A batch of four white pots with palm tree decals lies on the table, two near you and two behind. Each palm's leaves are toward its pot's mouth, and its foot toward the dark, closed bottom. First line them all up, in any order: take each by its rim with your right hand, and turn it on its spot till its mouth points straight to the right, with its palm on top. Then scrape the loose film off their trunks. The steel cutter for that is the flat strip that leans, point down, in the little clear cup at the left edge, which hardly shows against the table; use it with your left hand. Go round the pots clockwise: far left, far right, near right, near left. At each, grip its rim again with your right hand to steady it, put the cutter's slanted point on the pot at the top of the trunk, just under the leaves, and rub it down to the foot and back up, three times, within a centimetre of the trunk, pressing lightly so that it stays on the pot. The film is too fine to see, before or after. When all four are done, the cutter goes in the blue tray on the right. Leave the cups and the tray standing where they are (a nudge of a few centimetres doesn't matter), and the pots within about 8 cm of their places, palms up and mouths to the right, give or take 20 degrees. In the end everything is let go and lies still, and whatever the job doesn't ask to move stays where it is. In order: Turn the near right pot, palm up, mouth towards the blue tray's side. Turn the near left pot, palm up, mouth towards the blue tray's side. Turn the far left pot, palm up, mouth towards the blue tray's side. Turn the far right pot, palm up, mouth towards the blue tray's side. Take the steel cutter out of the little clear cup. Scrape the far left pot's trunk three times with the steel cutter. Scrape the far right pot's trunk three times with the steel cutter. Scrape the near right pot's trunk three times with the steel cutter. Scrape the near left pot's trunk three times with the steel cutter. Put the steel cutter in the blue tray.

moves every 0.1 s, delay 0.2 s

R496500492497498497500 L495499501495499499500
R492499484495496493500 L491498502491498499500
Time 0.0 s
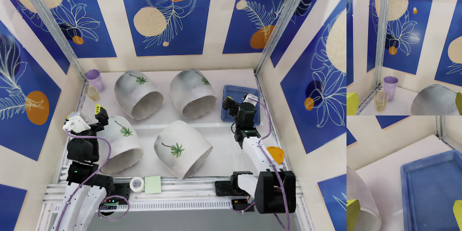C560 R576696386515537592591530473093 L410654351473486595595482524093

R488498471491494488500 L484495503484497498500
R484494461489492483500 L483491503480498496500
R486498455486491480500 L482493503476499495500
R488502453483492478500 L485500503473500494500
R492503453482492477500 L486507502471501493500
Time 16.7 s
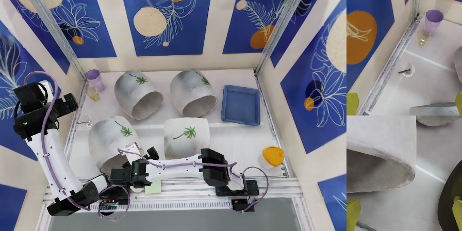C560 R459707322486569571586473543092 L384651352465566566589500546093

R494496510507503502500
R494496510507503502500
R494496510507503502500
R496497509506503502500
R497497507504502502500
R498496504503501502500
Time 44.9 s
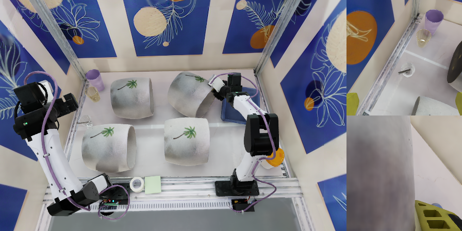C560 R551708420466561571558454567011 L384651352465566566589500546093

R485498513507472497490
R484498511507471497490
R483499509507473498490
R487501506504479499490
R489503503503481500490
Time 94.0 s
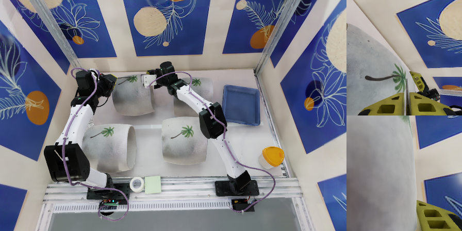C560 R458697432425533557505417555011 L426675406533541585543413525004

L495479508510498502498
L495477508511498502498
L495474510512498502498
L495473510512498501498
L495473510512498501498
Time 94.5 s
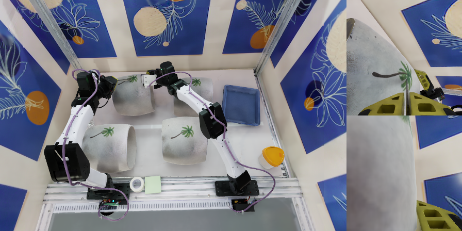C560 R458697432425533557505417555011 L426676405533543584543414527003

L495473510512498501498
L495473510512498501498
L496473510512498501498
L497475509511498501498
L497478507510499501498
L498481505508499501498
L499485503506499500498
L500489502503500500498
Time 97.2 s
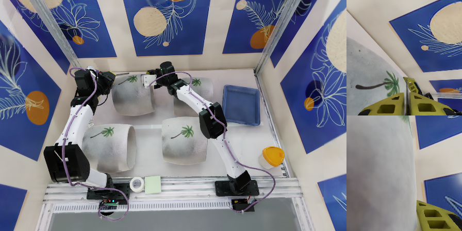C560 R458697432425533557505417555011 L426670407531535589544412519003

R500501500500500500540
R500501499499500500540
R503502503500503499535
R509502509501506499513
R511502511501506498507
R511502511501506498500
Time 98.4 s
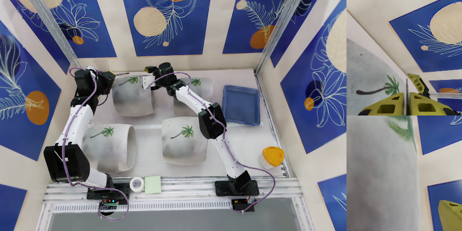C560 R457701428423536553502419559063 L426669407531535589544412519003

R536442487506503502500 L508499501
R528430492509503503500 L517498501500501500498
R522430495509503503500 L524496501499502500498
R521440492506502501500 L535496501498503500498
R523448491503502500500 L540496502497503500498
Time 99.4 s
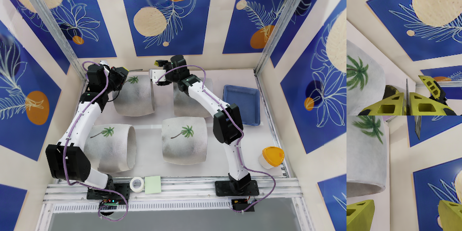C560 R474677423427535558507419558063 L446663408540534585545412514003

R548479492 L539510503494500502498
R547488491 L539510502495500502498
R547492490500496499500 L539511501495501502498
R546492489501496500500 L538512501495501502498
R546490487501495500500 L538512502495500502498
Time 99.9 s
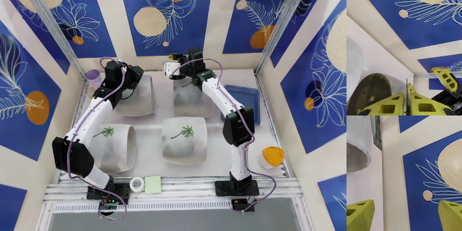C560 R493672425430536561509419558063 L464663408545537582546412514003

R532486487503495500500 L527512502495499502498
R531483487504494501500 L528513501495499502498
R533486485503494500500 L529514501495500502498
R540488486503495500500 L537514501496501502498
R533487488503496500500 L530515500496501503498
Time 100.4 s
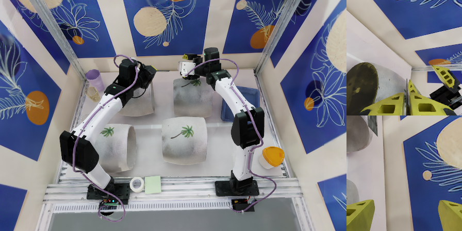C560 R508673425429537560509420559063 L477662408547539579546413515003

R534488486503496500500 L530515500496500503498
R533489484502495500500 L530513501496500503498
R539491483501495500500 L537512501496500503498
R531490484502495500500 L531514499496500503498
R532493484501495500500 L526521499496500503498
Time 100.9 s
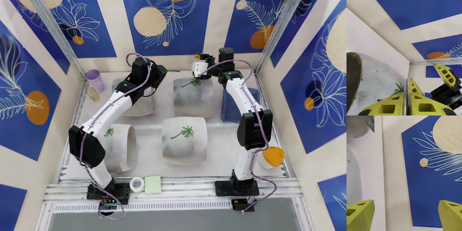C560 R524672426429536561510420559063 L491662407551540576547413514003

R531495482501494501500 L521526500495499503498
R533496481501494501500 L521527502496499503498
R538499481501495501500 L517522502497499503498
R539500480501495501500 L510517501498499503498
R531499480501495500500 L504511503499498502498
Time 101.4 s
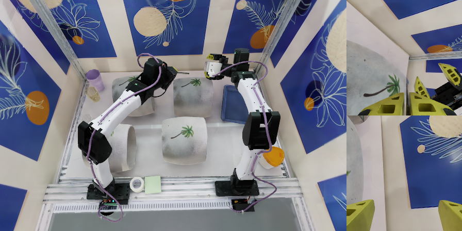C560 R540673426430535562512420558063 L501667406553543573548414516003

R528504479501494501500 L502509503499498502498
R528508478501494501500 L502509503499498502498
R520507479500494501500 L502510502499498502498
R514513479500494502500 L502511502499498502498
R507521478500493502500 L502510500
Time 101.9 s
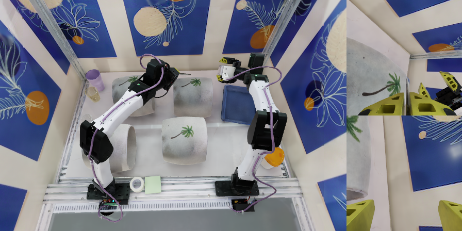C560 R555678423430535562512420559063 L501667407552543574548414516003

R498530478499493502500 L502507500
R494525482502494502500 L501504500
R491515487504495502500 L500504500
R488506491505495501500 L500503500
R487500495506496501500 L500503499
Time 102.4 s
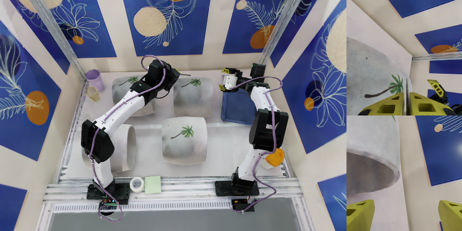C560 R556693418427537558512424564063 L501668407550544575549415518003

R486498496505496501500 L500503499
R485501495503496502500 L500503499
R488500495501497502500 L500502500
R490500497
R490501498
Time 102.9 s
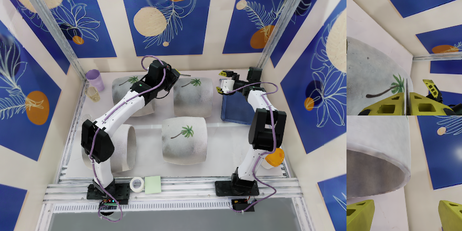C560 R553694419426534558511421560063 L501669407550545574549415518003

R489503499
R489505501
R492506500
R496507500
R498508499
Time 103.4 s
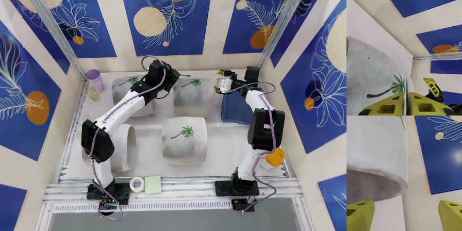C560 R550693419425532558511420559063 L501669407550545574549415518003

R498508499
R498508499
R498508499
R498507498
R498505498
R499503498
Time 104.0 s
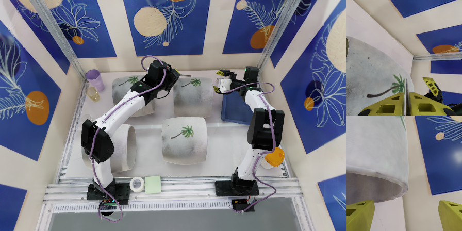C560 R550694419425533558511420559063 L501669407550545574549415518003

R499503498
R499503498
R500503498
R500503498
hold
hold
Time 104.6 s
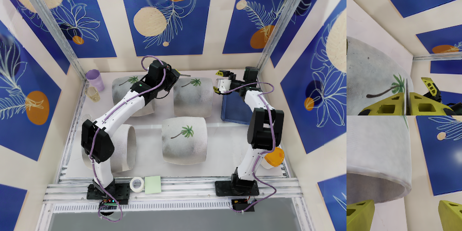C560 R550695419425533557511421560063 L501669407550544574549415518003

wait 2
R489505508500500501495 L500501499
R478510517499500501495 L501502499
R477509518500500501494 L501502499
R482502519502501500494 L501502498
R491489521506502500494 L501502498
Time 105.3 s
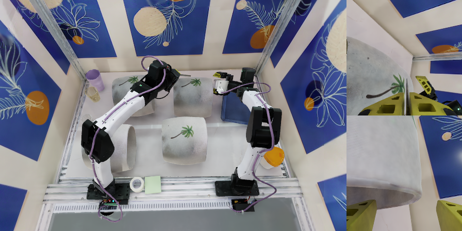C560 R544701420423535553511425565058 L501670407550544574549415518003

R494488516506501500494 L501503498
R496488513506501500494 L501502497
R500487510505501499494 L501501497
R500487509505501499494 L501501497
R500488509505501499494 L502500497
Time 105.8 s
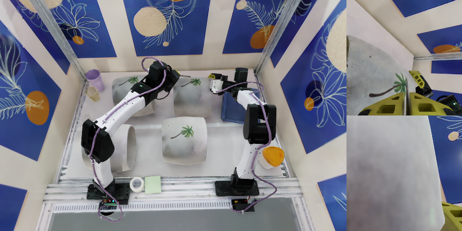C560 R541702423424534555512424564046 L501671407550545574549415518003

R500489508504501499494 L501499497
R500489507504501500494 L501498497
R500491505503501500494 L501499496
R501494503503501500494 L504502493
R501496502502500500494 L507504490502500499498
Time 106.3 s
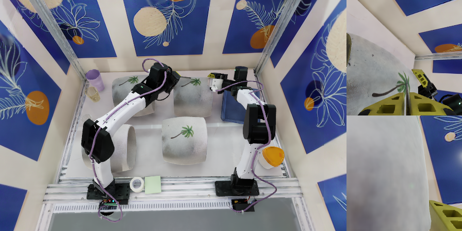C560 R541700425424533556512423562036 L502673407550545574550415518003

R501496502502500500494 L507503489
R500497501501500500494 L503499492503499497498
R500499500501500500494 L499497493503499498498
R500500500500500500494 L497498492503499498498
R500500500500500500494 L496498491
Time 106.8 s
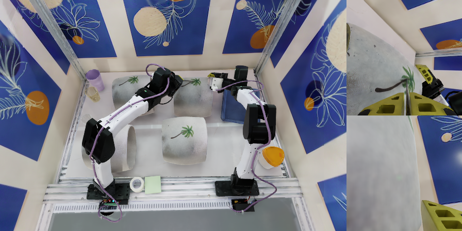C560 R541699425424532557512422561026 L505678406552543574548414516004

R500501499500500500494 L496500490
R500500499500500500494 L496502490500499500498
R500501499499500500494 L495503490
R500501499499500500494 L495503490
R500501499499500500494 L495502490
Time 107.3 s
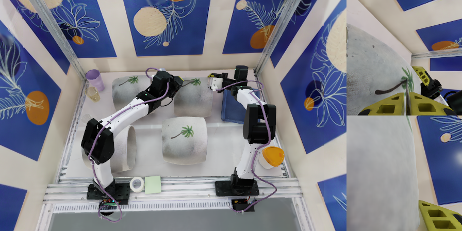C560 R541698425424532557512421560015 L506679405553538576545412513004

R500502498499500500495 L495502490498500503498
R500503498498500500495 L495502490498500503498
R500503498498500500495 L495501490498500503498
R500503498498500500495 L495501490498500503498
R500502498498500500507 L495502491497500503498
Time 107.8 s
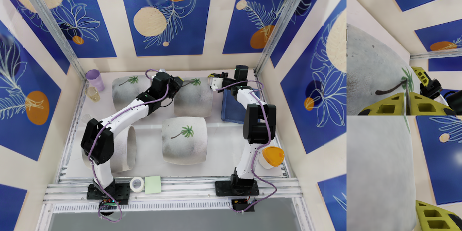C560 R541698426424532557512421560011 L506679405553537576544411512004

R500503498 L495502493498500503498
R500503498 L496503496498500503498
R500503498 L497504498
R500502498 L498504500
R500503498 L498504500
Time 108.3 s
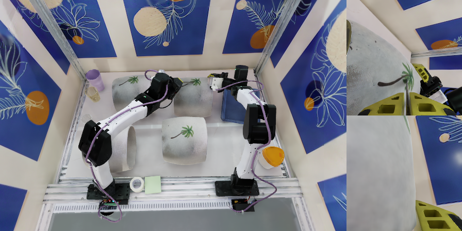C560 R541698426425532557512421560011 L505678403553539575545412513004

R500502498 L498504500
R500501498 L498504500
R500501499 L499504500
L499504500
L499504500
L499504500
L499504500
L499504500
L499504501
L499503501
L500502501
L500502501
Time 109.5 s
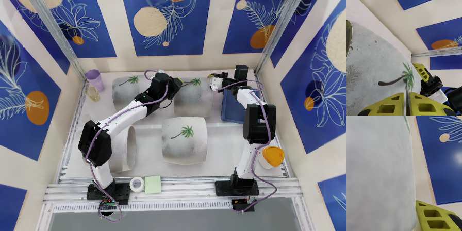C560 R541698426425532557512421560011 L505678403553539575546412513004

L500502501
L500502501
L494501504500498500498
L489500507501497499498
L482500502500497500498
L478500496500497500498
L471502491499497500498
L470504488498497500498
L472506489498497500498
L473508490498497500498
L473509493498496500498
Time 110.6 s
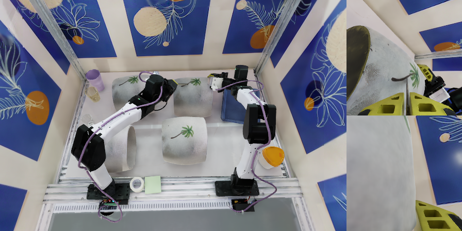C560 R541698426425532557512421560011 L496678398550541577547413515004

L473509494498495499498
L495503499500500497498
L516497503502504494498
L532492505503508492498
L535492508503508492498
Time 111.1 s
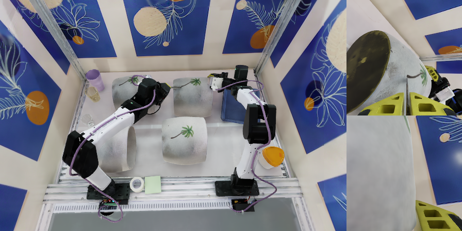C560 R541698426425532557512421560011 L490679395547542577548414518004

L537492509504508492498
L535493509503507493498
L534494510503507493498
L534496511503507494498
L533497511503506494498
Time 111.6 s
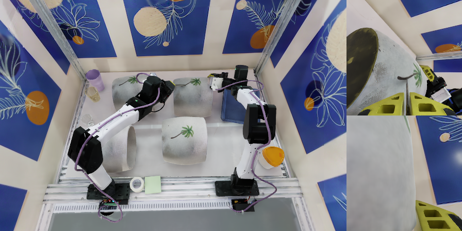C560 R541698426425532557512421560011 L497678399549540577547413515004

L533500511502506495498
L533502511501506495498
L532503510501506495498
L532505509501506495498
L511503505500503497498
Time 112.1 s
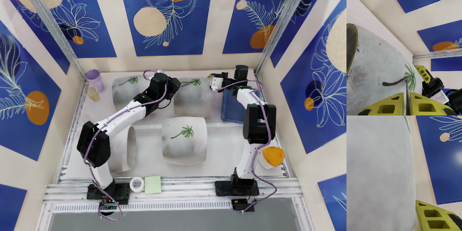C560 R541698426425532557512421560012 L504678403552539576547413513004

L491501502500499498498
L482500500499497499498
L478501494
L474501491
L472502488498498499498
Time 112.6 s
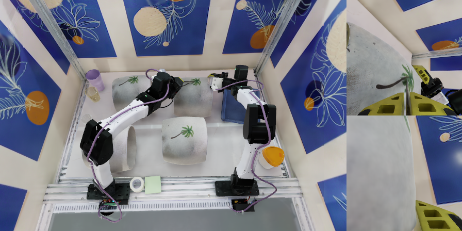C560 R541698426425532557512421560012 L504678403552539576547413513004

L473504487498498499498
L475506488498498499498
L475507489498498499498
L474508492498497499498
L474509494498496499498
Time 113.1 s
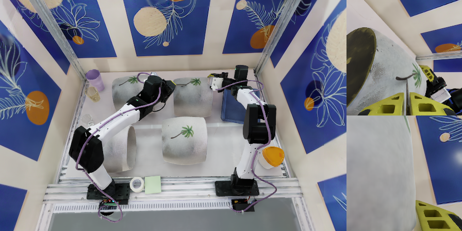C560 R541698426425532557512421560012 L494678398549541577548413516004

L496503498500501497498
L518497502501505494498
L533492504503508492498
L536491507503508492498
L538492508503509492498
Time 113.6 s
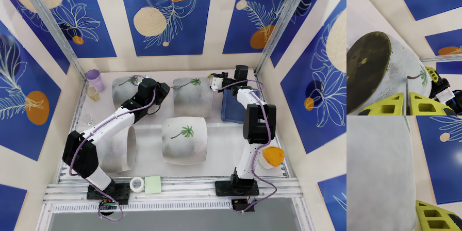C560 R541698426425532557512421560012 L490679396547542578548414518004

L535493509503508493498
L534494510503507493498
L534496510503507494498
L534497510502507494498
L533500511502507495498
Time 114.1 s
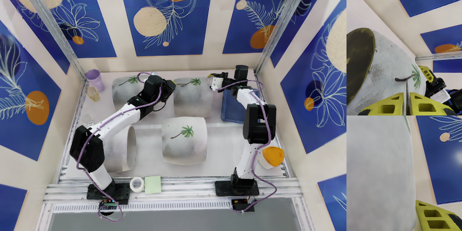C560 R541698426425532557512421560012 L498678400550540577547413515004

L532502511501506495498
L532504510501506495498
L533505509501506495498
L512503504500503497498
L491501501500499498498
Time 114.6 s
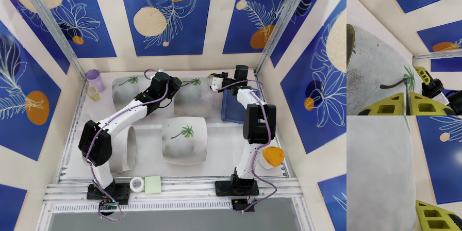C560 R541698426425532557512421560012 L505678404551539576547413513004

L482500499499498499498
L478500493
L475501490498498499498
L474502487
L476504486498499499498
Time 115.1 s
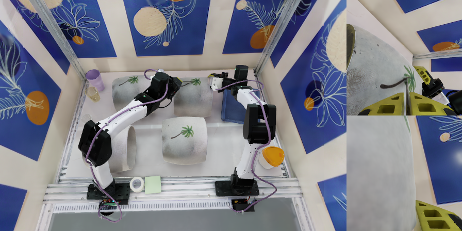C560 R541698426425532557512421560012 L502678403550540577547413514004

L476506487498498499498
L475507489498498499498
L474509492498497499498
L473509494498496499498
L496503498499501497498
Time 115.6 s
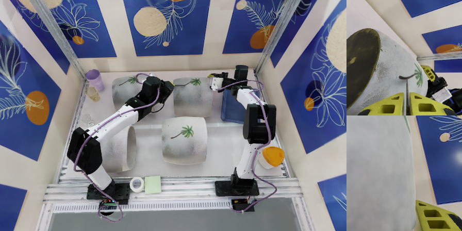C560 R541698426425532557512421560012 L492678397548541578548414517004

L518497502501505494498
L533492504503509492498
L536491507503509492498
L538491507503509492498
L537493508503508493498
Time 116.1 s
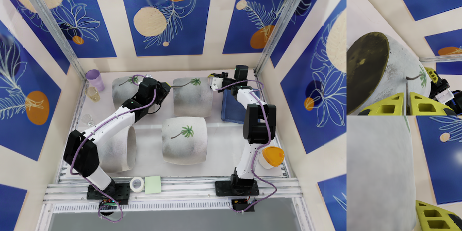C560 R541698426425532557512421560012 L492678397547541578547414517004

L536494509503508493498
L535496510503507493498
L534497511502507494498
L533500511502507494498
L533502511501506495498
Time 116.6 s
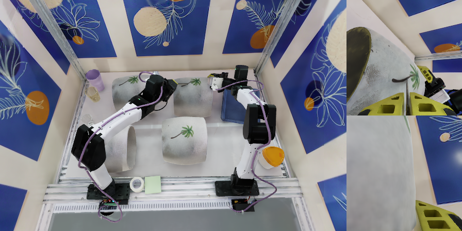C560 R541698426425532557512421560012 L500678401550540577547413515004

L532503509501506495498
L533505508501507495498
L522481507506505492498
L510456507511503488498
L502432507515502484498
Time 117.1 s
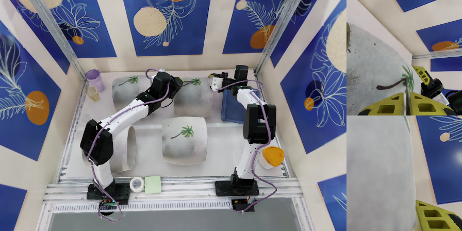C560 R541698426425532557512421560012 L506678405552539576547413513004

L498409508520501481498
L500410506520501481498
L499416505519501482498
L499427503517502483498
L500444503513502486498
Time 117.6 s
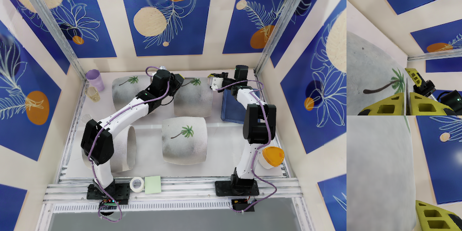C560 R541698426425532557512421560012 L506672405552535578544411510004

L500454503511501488498
L501460502510501489498
L501464501509501490498
L501467501509501491498
L501469502508501491498
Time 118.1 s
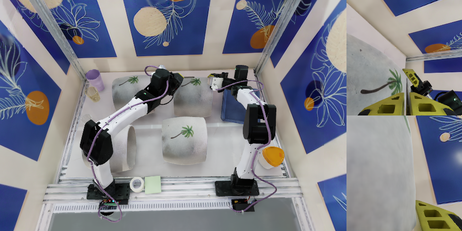C560 R541698426425532557512421560012 L505672405552535578545411511003

L501471502508501491498
L501473502508501491498
L502474502508501492498
L502474502508501492498
L502471503508501491498
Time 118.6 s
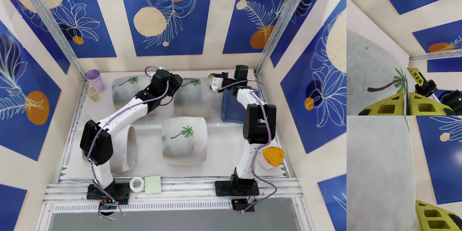C560 R541698426425532557512421560012 L505675405551539577547412513003

L503469504509501490498
L503468504509501490498
L503467504510501490498
L503466504510501490498
L504466504510501490498
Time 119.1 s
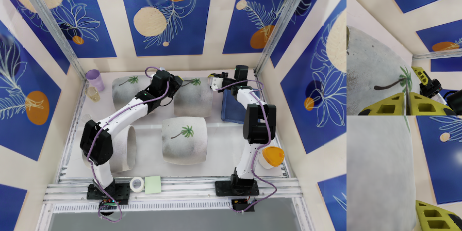C560 R541698426425532557512421560012 L505676404551540576548413514003

L504464505510501489498
L504464505510501489498
L504465505510501490498
L504470505508500491498
L504478504506501493498
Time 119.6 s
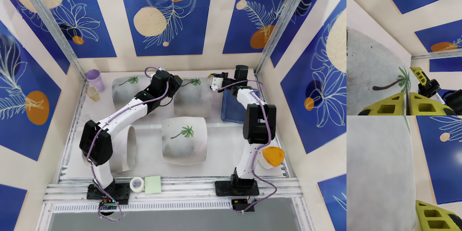C560 R541698426425532557512421560012 L504674405551537577546412511003

L505485503505501494498
L504490502503501496498
L502494501502500498498
hold
hold
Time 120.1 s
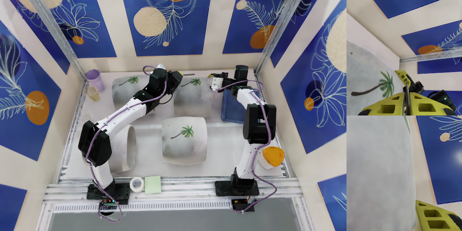C560 R541698426425532557512421560012 L505668406554529579540409506003

hold
hold
R500501499500500500540 L498500487498500502498
R500502499499500500540 L496499473497501503498
R501496503503501499535 L493499460496501504498
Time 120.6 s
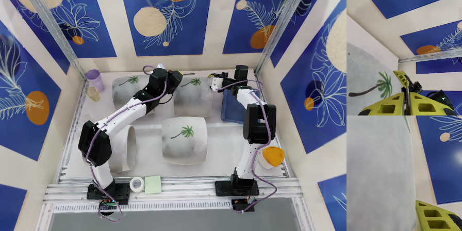C560 R541700424424534556512423563028 L505668405554528579540408506003

R502487509507502498513 L493500451494502506498
R503485511509502498507 L494505450493501507498
R503482513510502498500 L491512452492500509498
R503482513510502498500 L488519454490498511498
R503483513510502498500 L487521454490498511498
